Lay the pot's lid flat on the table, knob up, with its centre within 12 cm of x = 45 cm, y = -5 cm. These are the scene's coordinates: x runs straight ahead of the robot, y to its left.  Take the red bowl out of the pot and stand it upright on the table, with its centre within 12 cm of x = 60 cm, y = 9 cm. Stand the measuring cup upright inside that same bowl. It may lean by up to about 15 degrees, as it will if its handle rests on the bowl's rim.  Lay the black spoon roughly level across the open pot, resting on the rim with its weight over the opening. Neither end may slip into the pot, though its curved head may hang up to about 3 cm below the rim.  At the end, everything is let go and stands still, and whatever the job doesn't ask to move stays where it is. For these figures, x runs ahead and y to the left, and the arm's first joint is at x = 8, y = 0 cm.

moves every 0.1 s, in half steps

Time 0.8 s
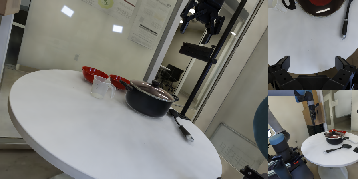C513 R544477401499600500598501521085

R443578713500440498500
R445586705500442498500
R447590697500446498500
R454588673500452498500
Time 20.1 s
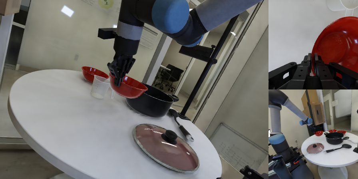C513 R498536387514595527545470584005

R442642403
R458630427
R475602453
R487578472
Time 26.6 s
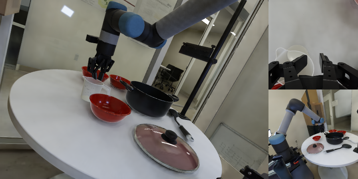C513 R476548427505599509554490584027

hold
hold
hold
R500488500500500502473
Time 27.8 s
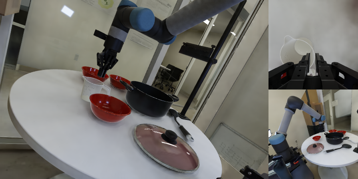C513 R479542424497600495547506588017

R512496496490494506514
R506498500494498504500
R504498500
hold
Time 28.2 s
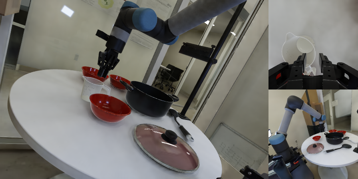C513 R479541424495599491545510589026

hold
hold
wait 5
R500512502
R502522502
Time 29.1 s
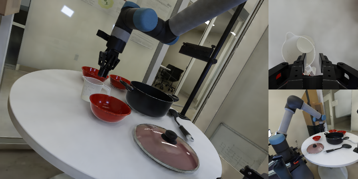C513 R480541424494599491545511589026

R502542502
R502560500
R502562500
R502560498
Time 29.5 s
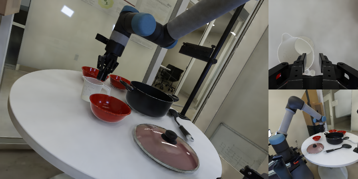C513 R480545424494599491545510589026

R502544498
R502532498
R502520498500500498488
R500514498500500498488
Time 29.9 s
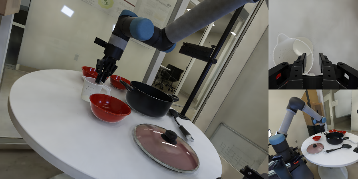C513 R480549424494599491545510589026

R500508500500500498474
R500504498498500498474
R500498498498500500480
R498492498498500500486
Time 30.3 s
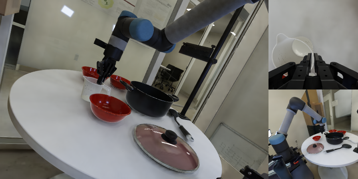C513 R480550424495599491545510589006

R498482500500500500493
R498472500
R498460500
R498452502
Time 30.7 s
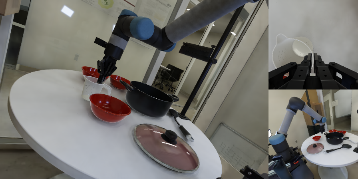C513 R480549424495599491545511589005

R498458502
R498468502
R496476502
R496482502
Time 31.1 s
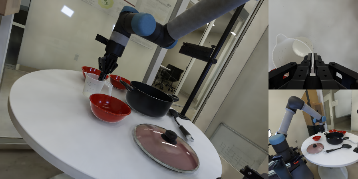C513 R480545424495599491545510589005

R496486502
R496488502
R496490502
R498492502
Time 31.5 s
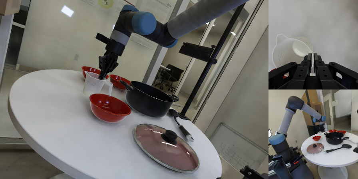C513 R480544424495599491545510589005

R498496500
hold
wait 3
R502488500
R502474500
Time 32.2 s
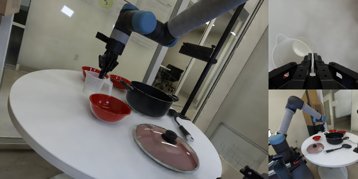C513 R480543424495599491545510589005

R504448496
R508424492
R529420471500506500496
R549422451500510500496
